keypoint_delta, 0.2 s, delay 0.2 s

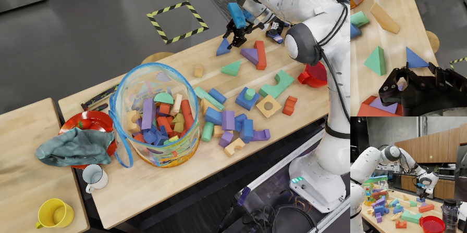R 252 993 903, -49 87 -10, -21 0 98, 68. Camera 1030, 0 89 45, 100 0 0

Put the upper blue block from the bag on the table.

R501498499503500485497501513
